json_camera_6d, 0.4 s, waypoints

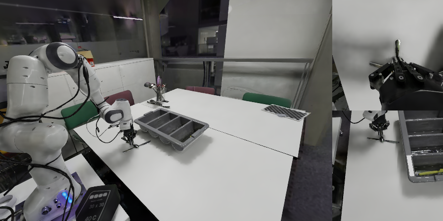R -253 240 1035, 8 90 42, 60 -38 70, 7. Camera 650, -7 -90 -42
{"arm": {"position": [-0.253, 0.240, 1.035], "rotation": [-0.796, -0.196, 0.573, 0.600, -0.381, 0.703], "gripper": 0.007}}

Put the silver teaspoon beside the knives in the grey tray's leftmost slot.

{"arm": {"position": [-0.226, 0.092, 1.034], "rotation": [-0.942, -0.049, 0.333, 0.317, -0.457, 0.831], "gripper": 0.000}}
